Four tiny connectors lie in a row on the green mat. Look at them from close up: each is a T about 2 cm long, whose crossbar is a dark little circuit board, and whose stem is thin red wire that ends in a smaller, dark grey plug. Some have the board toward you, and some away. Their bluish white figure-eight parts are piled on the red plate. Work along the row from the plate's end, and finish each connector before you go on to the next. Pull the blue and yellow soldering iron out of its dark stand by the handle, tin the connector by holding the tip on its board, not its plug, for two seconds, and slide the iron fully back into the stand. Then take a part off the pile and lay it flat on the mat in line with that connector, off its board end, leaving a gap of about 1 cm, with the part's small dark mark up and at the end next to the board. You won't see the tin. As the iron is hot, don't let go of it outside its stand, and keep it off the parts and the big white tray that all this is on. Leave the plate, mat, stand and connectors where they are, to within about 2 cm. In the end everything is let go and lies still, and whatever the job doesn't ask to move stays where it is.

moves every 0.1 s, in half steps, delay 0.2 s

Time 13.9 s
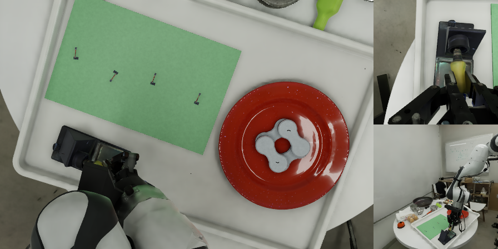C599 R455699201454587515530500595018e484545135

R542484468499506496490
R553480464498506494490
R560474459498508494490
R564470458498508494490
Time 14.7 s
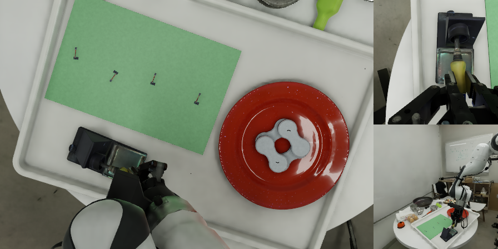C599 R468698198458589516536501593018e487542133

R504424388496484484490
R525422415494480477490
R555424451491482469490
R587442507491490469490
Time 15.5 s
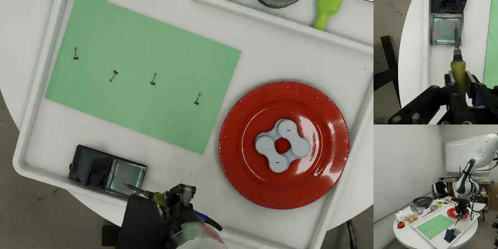C599 R486686191476597508527499596018e485532122

R609510603491502480490
R606516606490500478490
R604518607490500478490
R593522598491500480490
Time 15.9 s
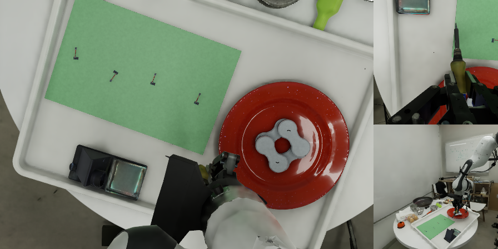C599 R504684205487599505528498596018e486536127

R580524592489500483490
R545536573491500488490
R517546558493500492490
R495544538496500495490
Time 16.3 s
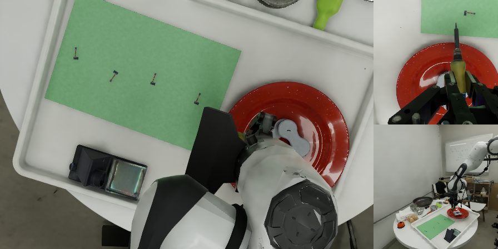C599 R520687220498600502528499596018e485546136

R487536522
R488522513
R490508508
R492500507
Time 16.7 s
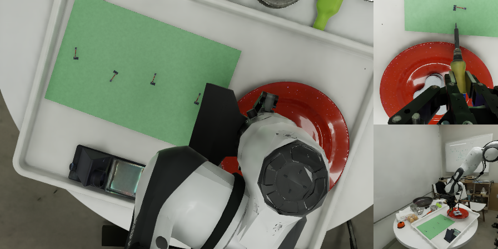C599 R520693224500600501528499596018e485553141

R493498505
R492498503
R492500503
R491502503
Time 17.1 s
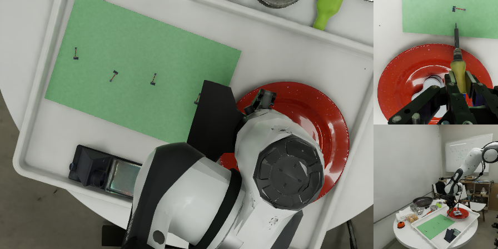C599 R520694224500600501528499596018e484554141

R491502503
R492502501
R492500501
R492500501
R494500500
R494500500
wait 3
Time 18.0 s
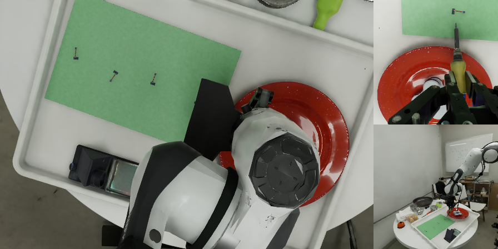C599 R519694225500600501528499596018e484554141

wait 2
R496502501
R491506503
R487510505
R485514505
R487512505
R489512504
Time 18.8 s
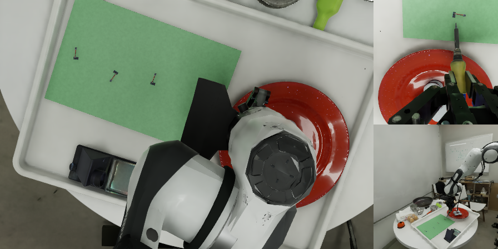C599 R517695225500600500528500596018e484555142

R489512506500498500490
R493508505
R495506504
R499504503
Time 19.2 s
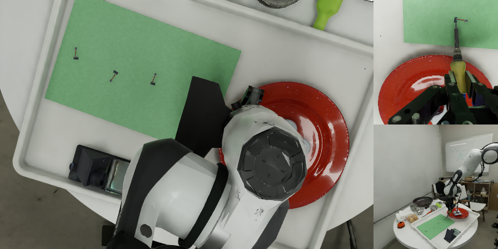C599 R515696225500600499527501596018e483556142

hold
R499502503
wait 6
R501502502
hold
hold
R501504502
hold
hold
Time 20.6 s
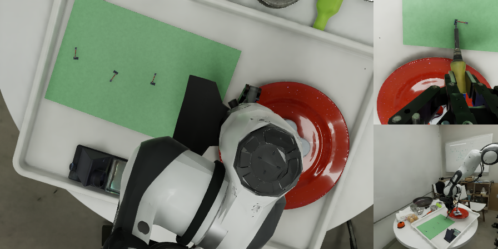C599 R515697225500600499527501596018e483557143

hold
R501502502
hold
R500502500
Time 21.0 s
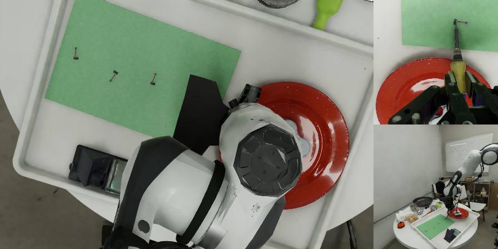C599 R515698226500600500527500596018e483557143

R500504500
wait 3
R500502500
R500504500
R500504500
R500504500
R500504500
R500504500
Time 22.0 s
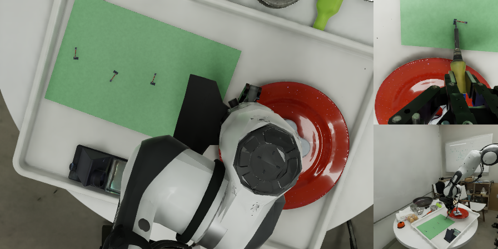C599 R515698226500600500527500596018e483557143

R500504500
R500504500
R500504500
hold
hold
hold
hold
hold
hold
hold
hold
hold
hold
hold
hold
hold
hold
hold
R499504498
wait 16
R504494499
R508484497
R507460485499500503490
R507436472499502504490
R473432442502504510490
R438432410504506518490
R405440383506506523490
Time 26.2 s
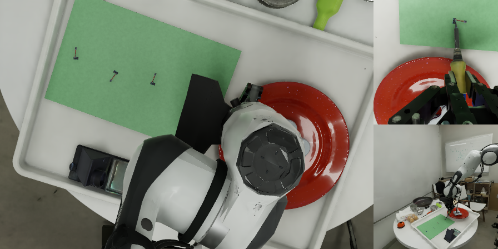C599 R515697226499600500527500596018e483556143

R385446369507506525490
R380450361507506525490
R383450359509506524490
R388450360509506524490
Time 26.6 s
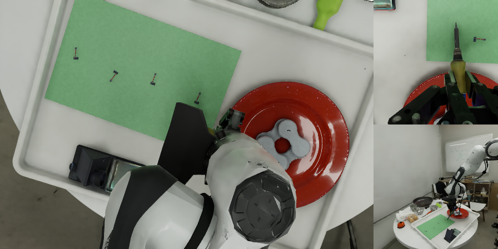C599 R503695215489599503531500595018e483548137

R393448362511506524490
R396448363510506522490
R399450366510504522490
R421468411509504518490
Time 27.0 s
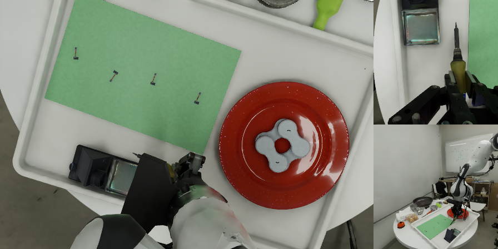C599 R485693199477597509535500594018e484539130

R445486458510502516490
R474500509506500511490
R491510541505498507490
R490514550504496505490
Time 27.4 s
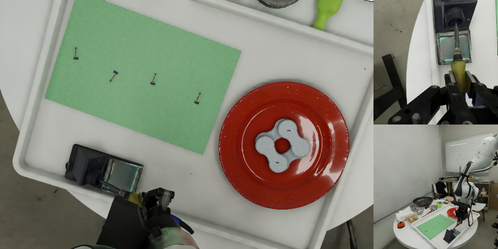C599 R472692188468594513538500593018e486535126

R478514546502494506490
R477510530502494506490
R481504518499494504490
R486498509
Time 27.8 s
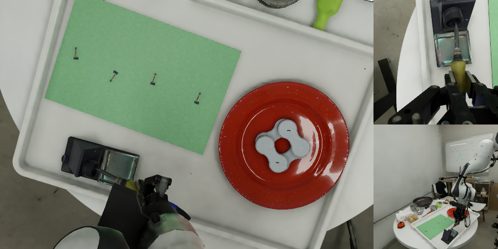C599 R470694194466593515538499593018e486538129

R493492505
R494490502
R494490500
R494490500
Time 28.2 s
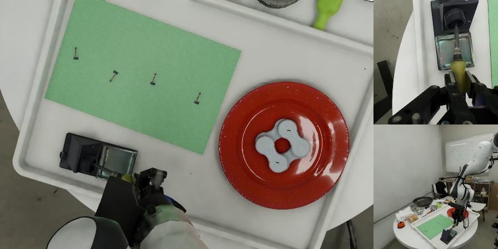C599 R468696196465592515537499593018e486540131

R494490500
R494490500
R494490500
R494490500
R495490498
R497490497
R501492496
R501492497
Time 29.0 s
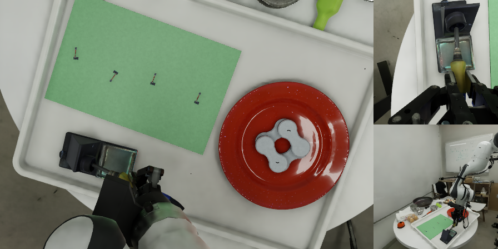C599 R467696196464592514535499594018e486540131

R503492497
R503492497
R501492497
R501494496
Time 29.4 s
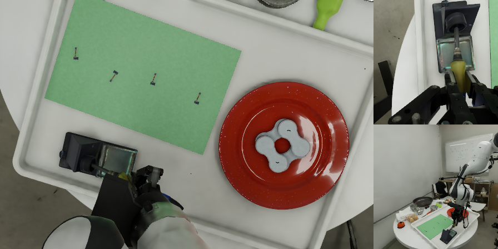C599 R467696197464592514535500594018e486540131

R502496493
R502498493
R502500493
R501500496
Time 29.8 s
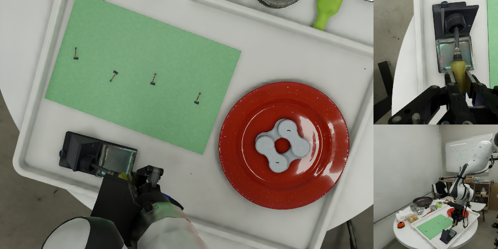C599 R467695197464592514536500593018e486539130

hold
hold
hold
hold
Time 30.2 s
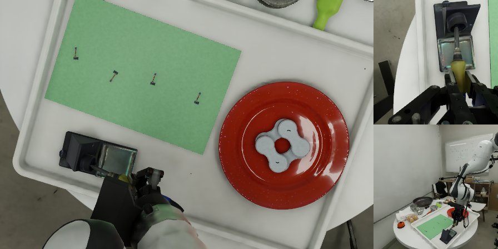C599 R467695196464592514535500593018e486539130

R496504501
R492506501501498502490
R488508502
R482512504
R481514505
R477516506501496502490
R476516509
R477518513
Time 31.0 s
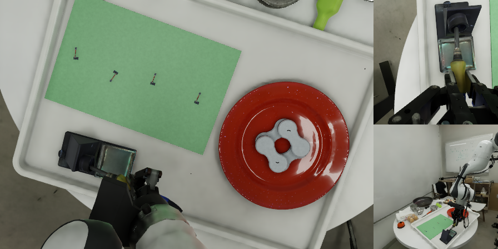C599 R466695196463592514535500594018e485539130

R478518514
R478520516501498502490
R477520519
R478520521501498504490
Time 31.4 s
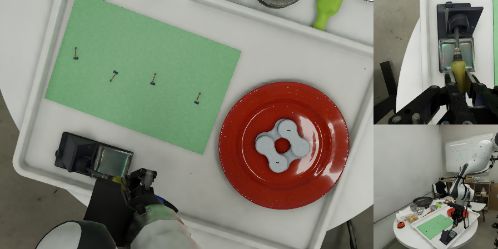C599 R464695195463592513534500594018e485539130

R482520521
R484520521
R488518519
R490518519
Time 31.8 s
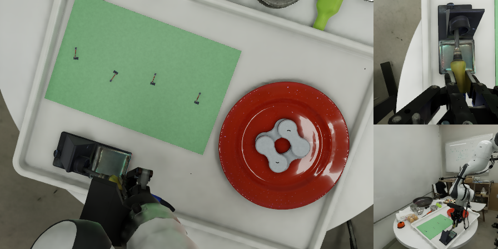C599 R463695195463592512533500594018e484540130

R490518519
R490518519
R491516516
R496514512
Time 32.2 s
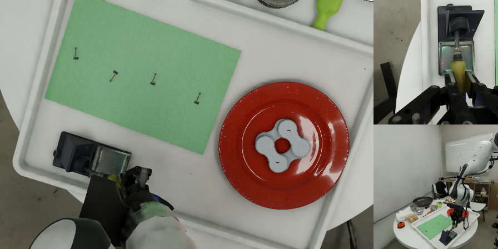C599 R462695196462592513533500595018e484540131

R502508506
R505502502
R504500501
R504500501
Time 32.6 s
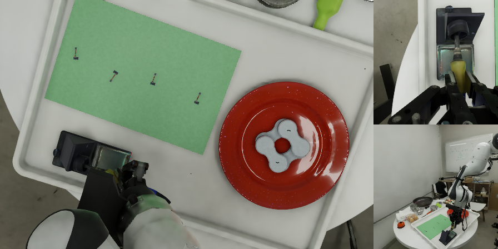C599 R460697198461591512532501595018e484542133

R504500501
R504500501
R504498501
hold
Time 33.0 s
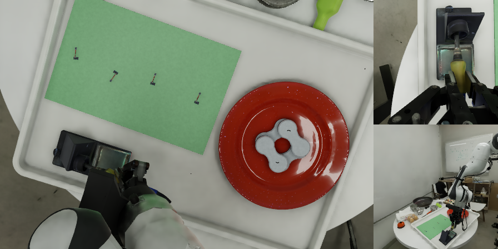C599 R461698198461591513532501595018e485542133

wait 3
R506498498
R507496495
R509496495
R509496495499500498490
R509496495499498496490
R507496495
R507494495499496496490
R507494495499494496490
R505494496499492496490
R502494495497494497490
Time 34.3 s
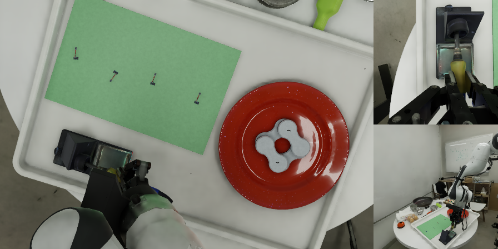C599 R462698198462591513532500595018e485542133

R498494494497496497490
R494494494
R494494494
R493494492
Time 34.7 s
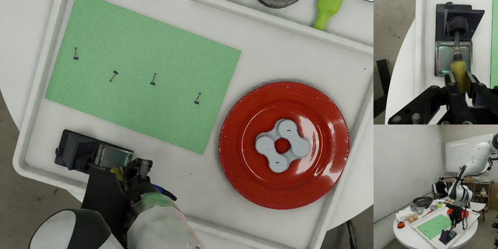C599 R463697199464592512529499596018e484542133

R493496492
R493496492
R495496493
R499496496
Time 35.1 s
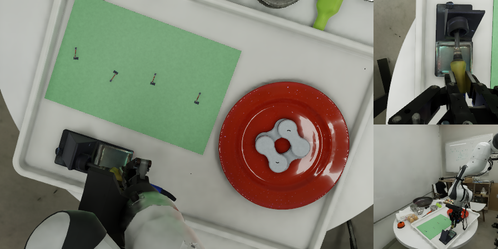C599 R463697198464593511529499596018e483542132

R499496498
hold
hold
hold
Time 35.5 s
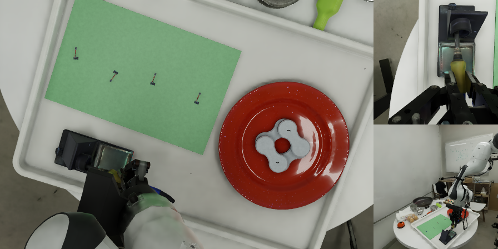C599 R462697198464592511529500596018e483541132

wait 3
R497502503500498500490
R493504505
R492504507
R489506510501498502490
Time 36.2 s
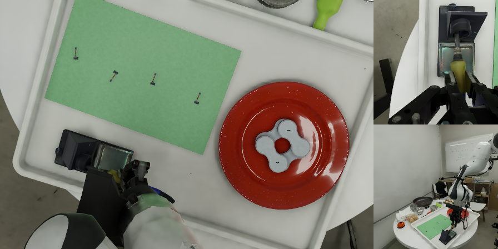C599 R462697198463592511529500596018e483541132

R489506510
R491506510
R491506510
R491506510
R491506510
R491506510
R491506512
R495508510
R498508507
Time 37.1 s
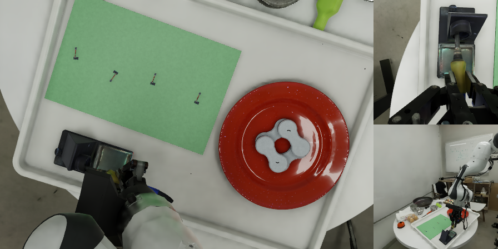C599 R461696198463592510528500596018e483541132

R500508506
R501506504
R503506501
R503504501
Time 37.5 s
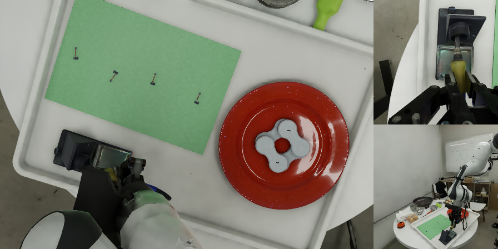C599 R460697199463592510528500596018e483542132

hold
hold
hold
R500500500
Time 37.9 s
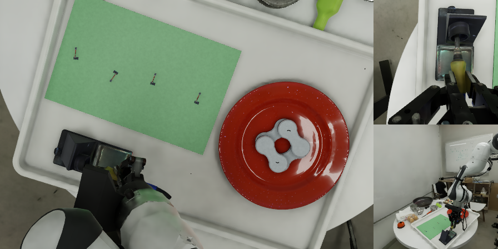C599 R460697199462592510527501596018e483542133

R496500501
R494500502
R492502503500498500490
R494502502
R496502501
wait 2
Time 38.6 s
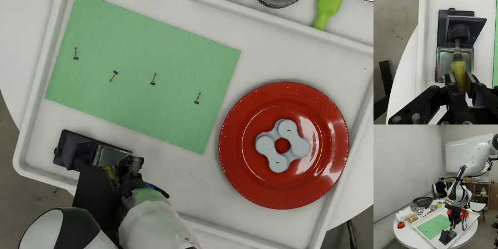C599 R459697199462592510527500596018e483543133

hold
R494502500
R488502502
R484504504501498502490
R481506505
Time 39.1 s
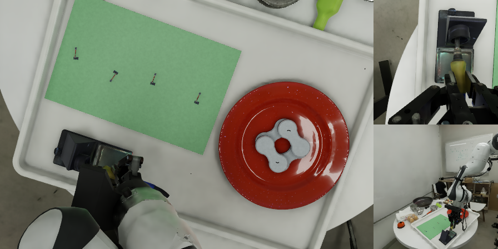C599 R459698199462592510526500596018e483543133

R481506507
R481506507501498502490
R482506509
R484504508
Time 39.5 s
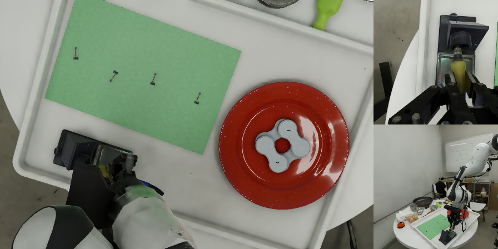C599 R456698200461592510525501597018e482544134

R484504508502498499490
R483504506
R483504506502498499490
R485502505
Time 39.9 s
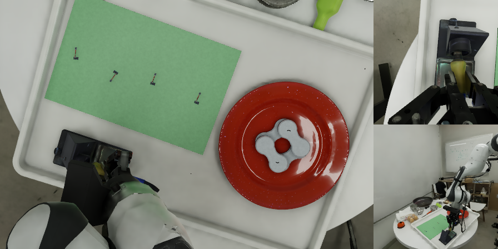C599 R454699201460591510524500597018e482545135

R491502505
R495502504
R497502503
R497502503
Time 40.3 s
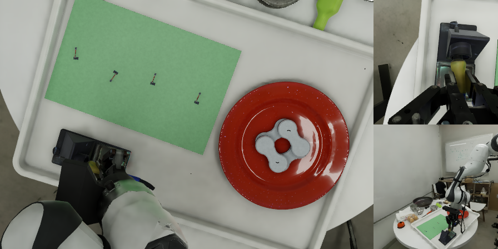C599 R452699201460591510523500597018e481545135

R498502501
hold
hold
hold
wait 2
